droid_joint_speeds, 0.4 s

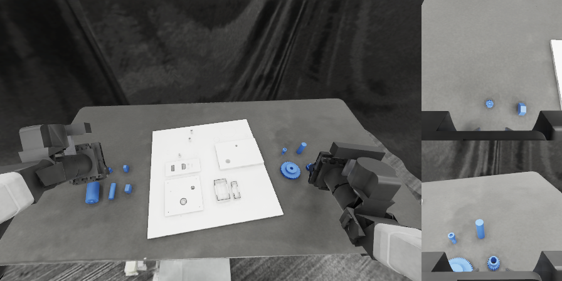R joints -13 90 33 32 1 0, 395 -341 55, 88 -21 -42, -23 -97 0, 36. L joints 8 101 67 -16 0 0, 425 314 61, 63 10 -77, 15 -99 0, 34. Camera 157 -11 544, 61 -2 -79, -6 -100 -2

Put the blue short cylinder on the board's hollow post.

[0.00, 0.00, 0.00, -0.01, 0.00, 0.00, 0.52, 0.00, 0.05, -0.10, 0.16, 0.01, 0.01, 0.53]
